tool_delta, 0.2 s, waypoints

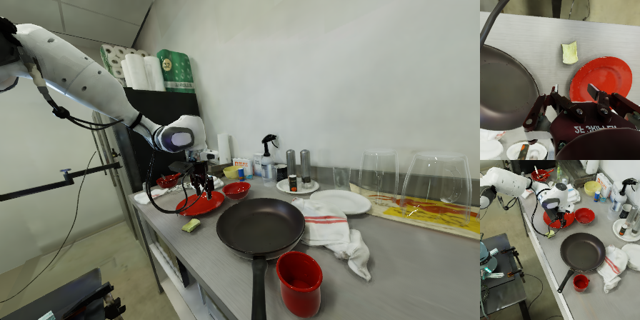R -198 279 626, -4 100 4, -75 -6 65, 70. Camera 394, -3 22 98, 99 13 0

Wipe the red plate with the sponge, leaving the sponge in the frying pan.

R552510493504500489504
